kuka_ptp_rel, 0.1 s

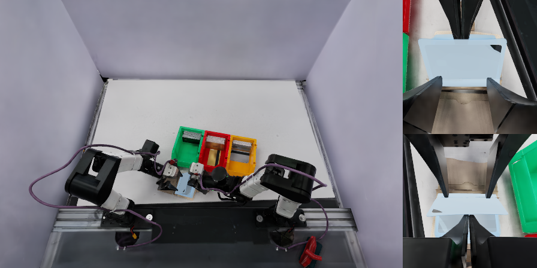R joints 65 99 23 54 -8 -4, 138 61 45, 25 90 -37, 97 -26 1, 0. L joints -19 88 26 -18 63 78, 148 111 26, -22 -86 -46, -97 24 1, 60. Camera -169 17 957, 52 -1 -86, 0 -100 1

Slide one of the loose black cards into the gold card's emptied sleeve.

R: PTP_REL {A1 -0.03, A2 0.03, A3 0.00, A4 0.09, A5 -0.06, A6 0.09}
L: GRIP(59.5)
